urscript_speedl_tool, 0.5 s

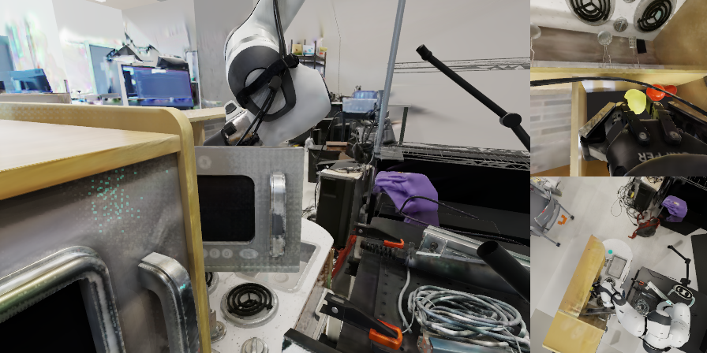R -189 182 507, -83 55 10, -18 -10 -98, 37. Camera 537, 0 30 95, 100 0 0

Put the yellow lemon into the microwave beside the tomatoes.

speedl(in_tool([-0.013, -0.003, 0.049, 0.00, 0.00, 0.00]), a=5)
rq_move(254)
